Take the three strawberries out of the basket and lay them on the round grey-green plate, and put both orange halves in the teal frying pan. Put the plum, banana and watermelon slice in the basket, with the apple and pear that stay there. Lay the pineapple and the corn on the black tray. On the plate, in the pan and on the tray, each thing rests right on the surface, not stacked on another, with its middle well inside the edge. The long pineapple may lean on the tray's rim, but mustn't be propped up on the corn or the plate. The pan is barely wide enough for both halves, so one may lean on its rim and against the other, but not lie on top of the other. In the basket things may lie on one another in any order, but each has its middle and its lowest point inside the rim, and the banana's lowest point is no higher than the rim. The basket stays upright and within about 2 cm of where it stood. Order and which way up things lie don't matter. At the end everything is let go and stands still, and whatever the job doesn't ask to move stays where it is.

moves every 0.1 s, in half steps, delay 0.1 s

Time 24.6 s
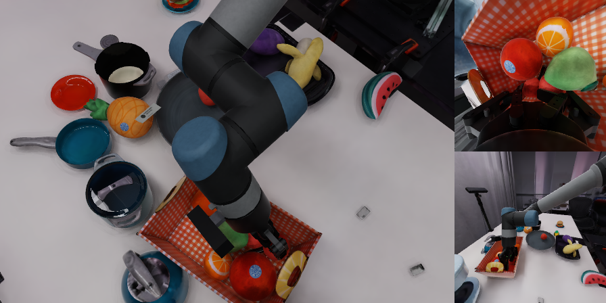C564 R523674286541588474449545573025

R506504506503500498482
R502510511504500500495
R500510512
R500500500500500500500
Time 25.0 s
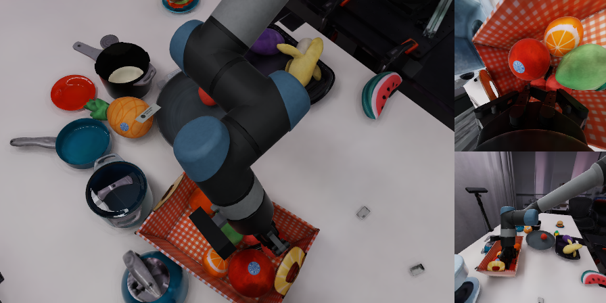C564 R524672285541587474450546573002

R500500500
R501494495
hold
hold
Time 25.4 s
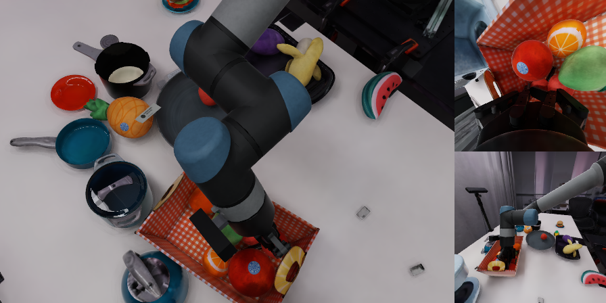C564 R524671284541587473450546573002

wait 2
R495484503
R493470504
R490454506498498501540
R488448507498496501540
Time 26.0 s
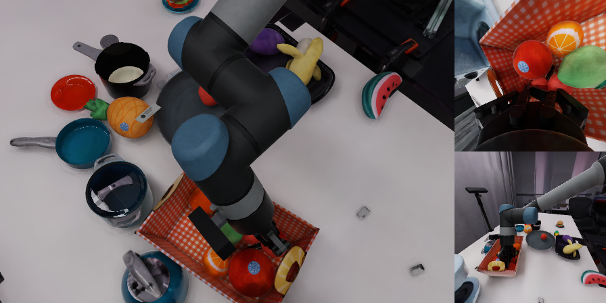C564 R524669285542587474450546573002

R485456507497470514540
R487466506496444524539
R490476503493420535528
R493478504493414535516
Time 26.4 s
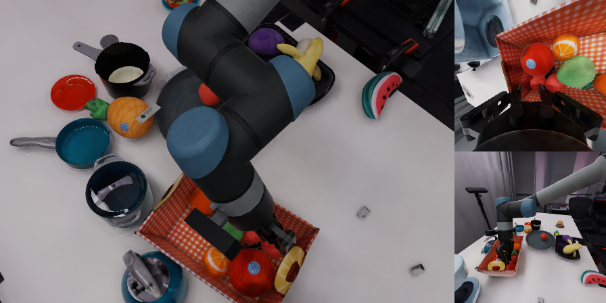C564 R522663286539590482431542559043

R493482504493412535505
R493480504495412534500
R495480503495432526500
R496480500495452519500
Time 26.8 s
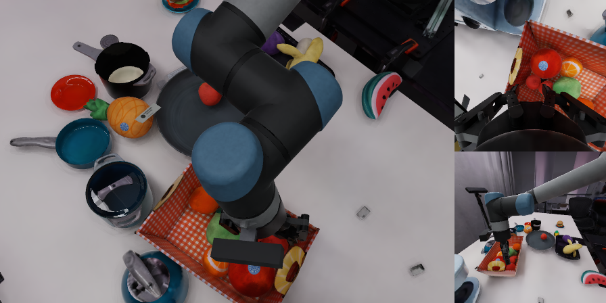C564 R521661288525597496404526512053

R496484498496480509500
R498488497499492505500
R499492498
R499492498
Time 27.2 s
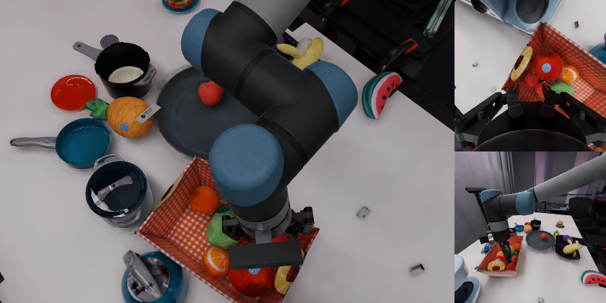C564 R521660288520598499402520497053

R499490498
R499490498
R499494498
hold
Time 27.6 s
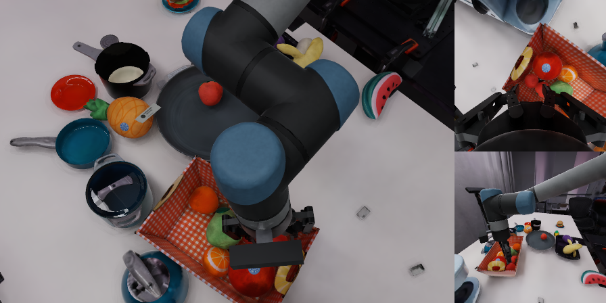C564 R521659288520598498402519497053

hold
R500504500
R501510502
R501518502500498500500
R502522503
R502526503
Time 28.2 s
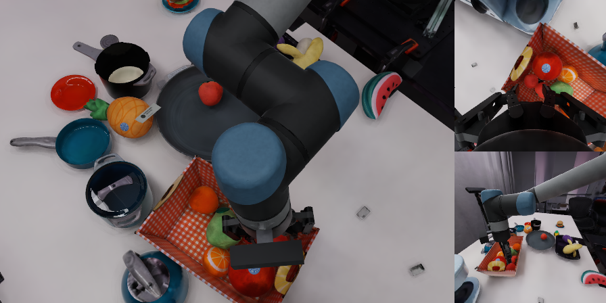C564 R521660288519598498402519497053

R504528502499498498500
R504530502
R504530502
R505532504
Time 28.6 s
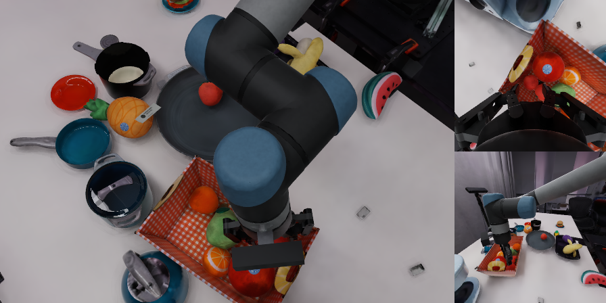C564 R521663287519598497402519495053

R505532504
R507532503
R505532501
R505532501
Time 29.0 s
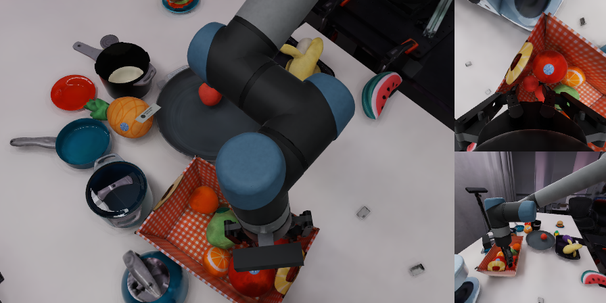C564 R522667288519598497402519495053

R505532501
R507532503
R508532502
R508534502
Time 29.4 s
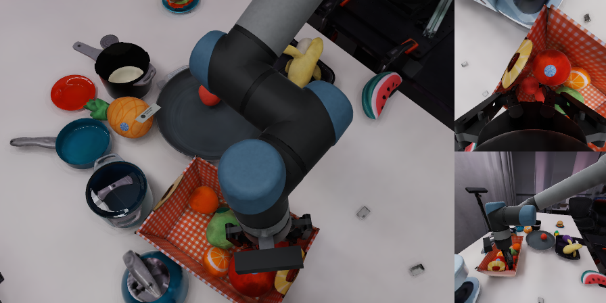C564 R522670288519598497402519495053

R508534502
R508532502
R508530502
R505522501502500499460
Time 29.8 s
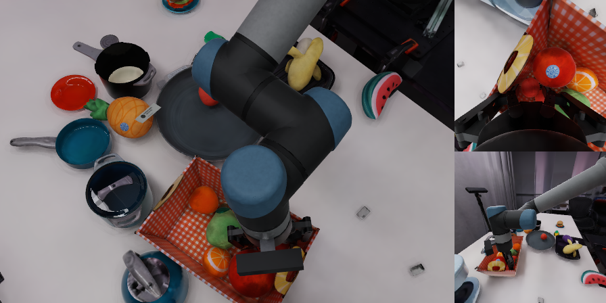C564 R523674287519598497402519495053

R504516502502500499460
R504510502502500499460
R504510502502500499461
R504510502502500499462
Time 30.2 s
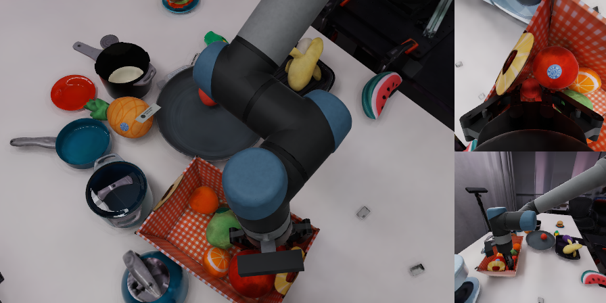C564 R523675287519598497402519495038

R502508503502500499462
R501506502
R501504502
R501504502
R501504502
R503492501
R504478500
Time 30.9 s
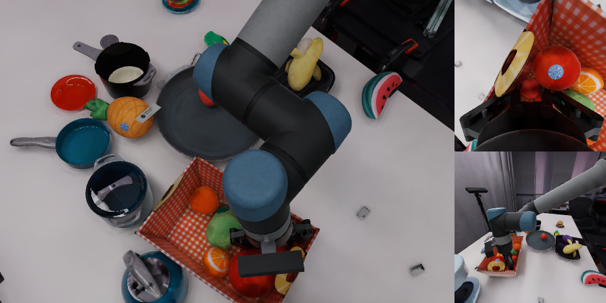C564 R523675288519598498402519495038

R507452500
R507432496
R506430494
R503442493
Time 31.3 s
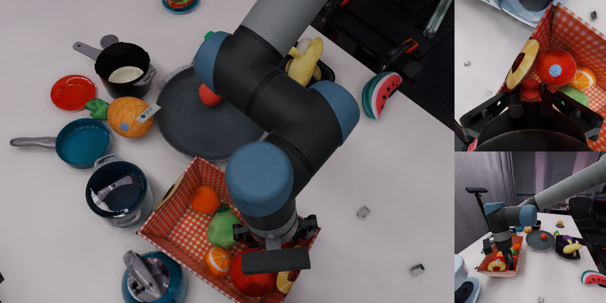C564 R525668288520598499402520495038

R501464497
R498478497
R498488497
R498490497
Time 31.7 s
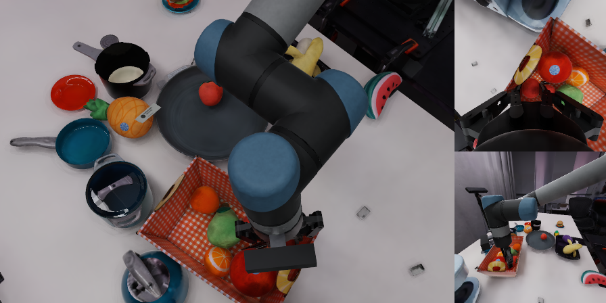C564 R526663287520598499402520495038

R499490498
R497492499
R497494499
hold
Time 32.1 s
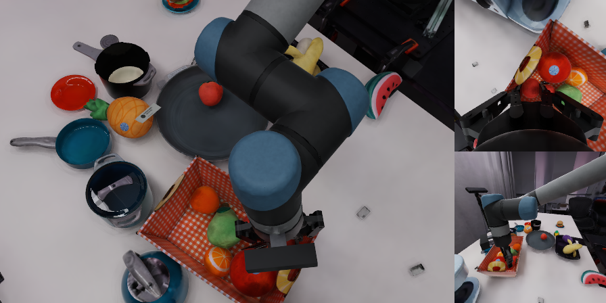C564 R525663287519598498402519495038

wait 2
R496480500500502500490
R493464500
R482426509501508502490
R474402518500512504490
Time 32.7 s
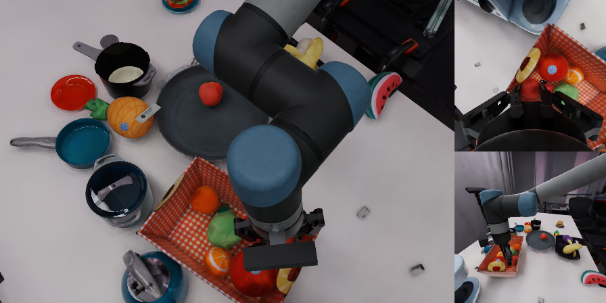C564 R525658287519598498402519496038

R465408550502518508490
R463434574502520508490
R463484612503524510490
R462512633503526510490
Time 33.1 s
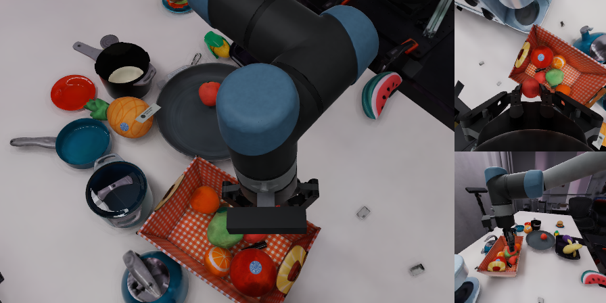C564 R519644297515599498401515507037

R462538649505526511490
R462540649503524510490
R464544648503524510490
R464542648503524510490
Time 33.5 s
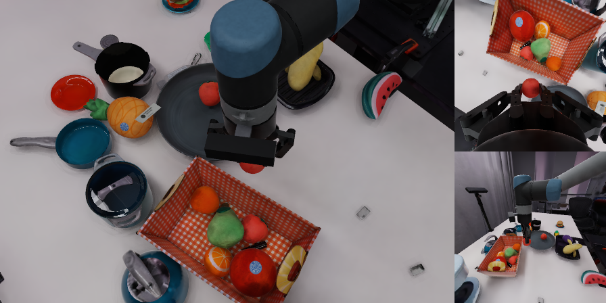C564 R512650322508600498403508523037

R466548647505522509490
R466552645504520507490
R473566617503516505490
R480576590501514506490
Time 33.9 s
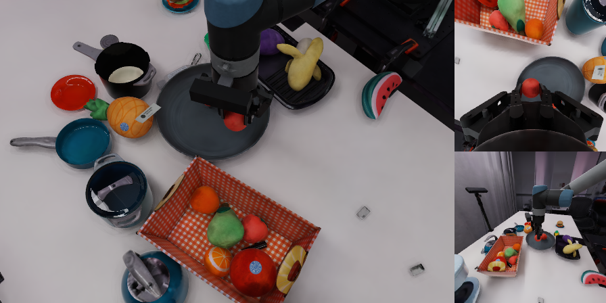C564 R506658348503600499407503536037

R491572547502508503490
R497564523
R500548504
R503544505
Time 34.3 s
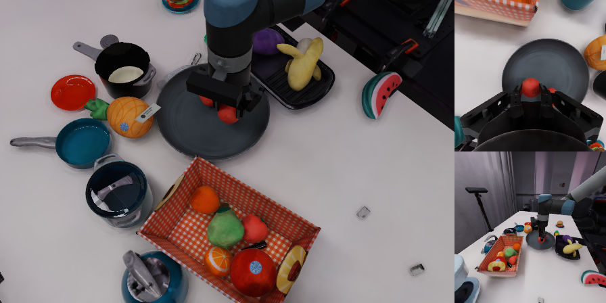C564 R504669356500600500408500540037

R505526504502502499523
R505516504502502499523
R504508502502502499523
R502508503499500498517
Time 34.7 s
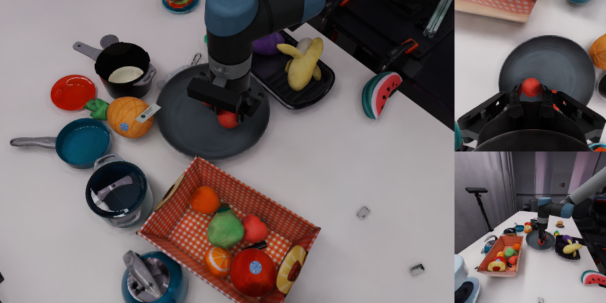C564 R504672357500600500409500541048

R504508502499500498506
R501506502
hold
hold
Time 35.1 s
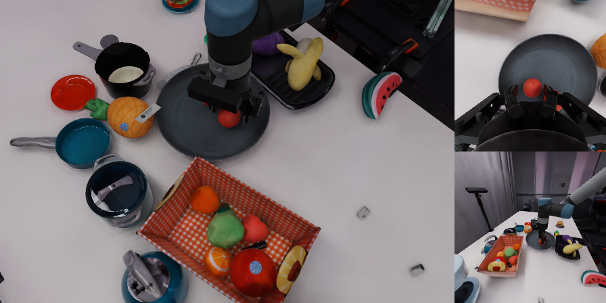C564 R504673357500600500409501541060

hold
hold
R500482500
R500464500
R502436487500502500500
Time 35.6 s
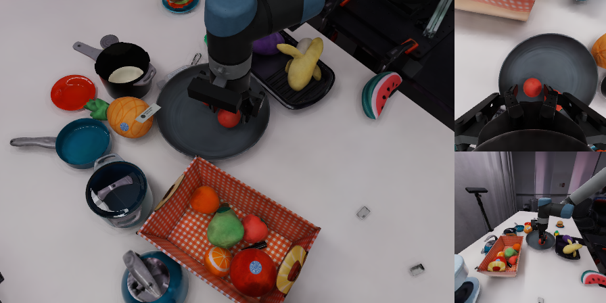C564 R504672357501600500409501541060

R503422475501506502500
R509422427501512502500
R515432390499514503500
R522448355498516501500
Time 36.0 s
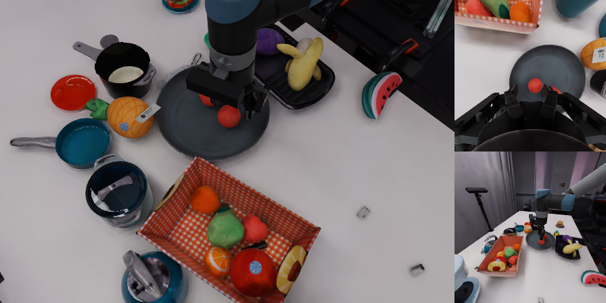C564 R505660349501600501411500545060

R526458351498518501500
R526466346500520500500
R526468346500520500500
R524482352500518500500
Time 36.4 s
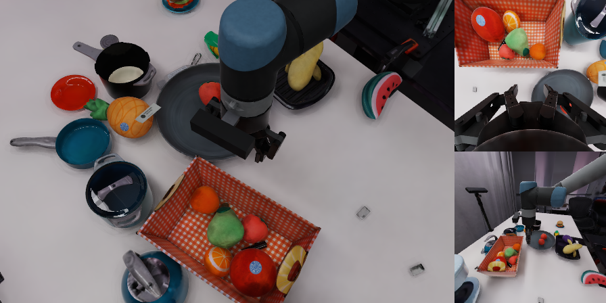C564 R510653323500600500417500555060

R524494359500518500500
R519528393500516500500
R514552423500514500500
R509558464500508500500
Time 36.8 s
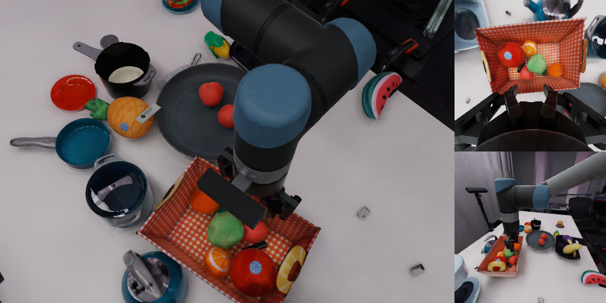C564 R514654300501600500423500564060

R505544481498506501500
R501520495
R501510497
hold
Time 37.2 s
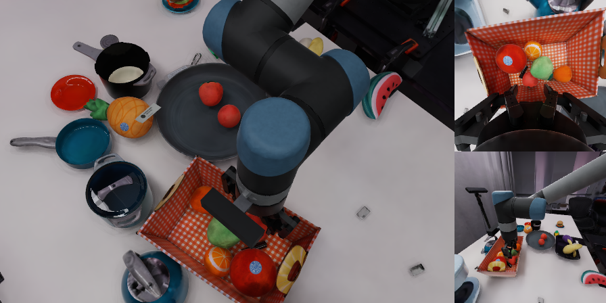C564 R514661297500600500426500567060

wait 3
R503512498501506502500
R504524500501512502500
R504540500501512502500
R503548501498510501500
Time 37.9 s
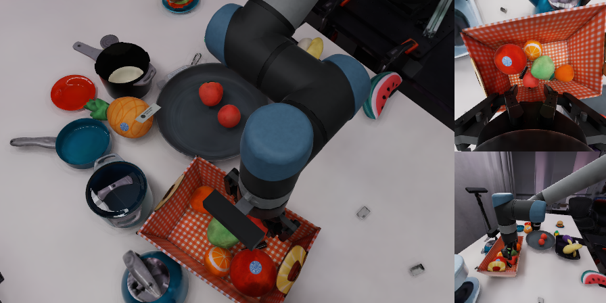C564 R515664296499600500429500570060

R503548501
R502542503
R501534502
R499532503
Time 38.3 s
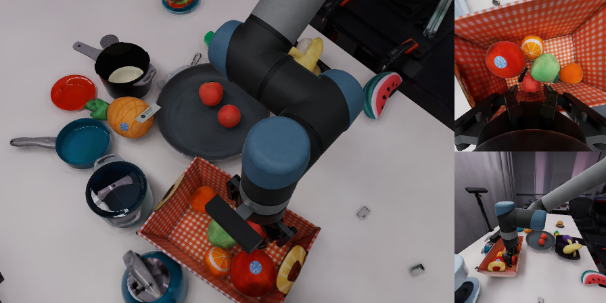C564 R515671296499600499431500572060

R499528503
R499526503
R502520503
R500514504
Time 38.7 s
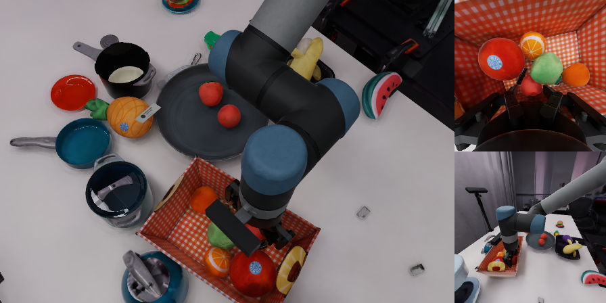C564 R515676296499600499431500572060

R500504504502500499460
R499500503502500499460
R499500503502500499460
R499500503501500502460
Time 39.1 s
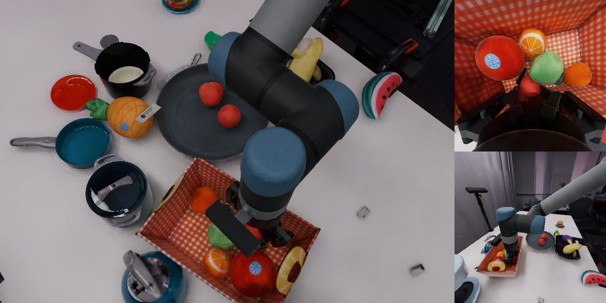C564 R515676296499600499431500572042

R499502503501500502460
R499500503500500500460
R498498501500500500460
R500498500
